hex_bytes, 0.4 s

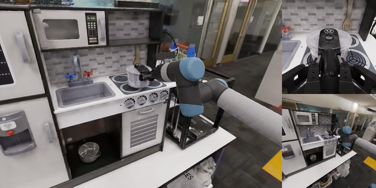R 47 296 720, -44 42 79, 87 0 48, 29. Camera 920, 2 48 88, 100 -4 0

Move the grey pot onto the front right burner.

87E86594228E7FFA84FFF
